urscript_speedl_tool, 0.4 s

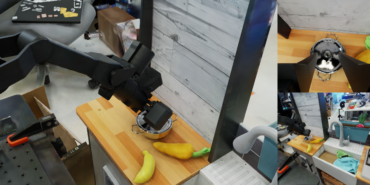R 33 566 634, 45 81 37, 64 0 -77, 47. Camera 637, 0 62 79, 100 0 0

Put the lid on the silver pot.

speedl(in_tool([-0.027, 0.000, -0.139, 0.00, -0.02, -0.01]), a=5)
rq_move(46)
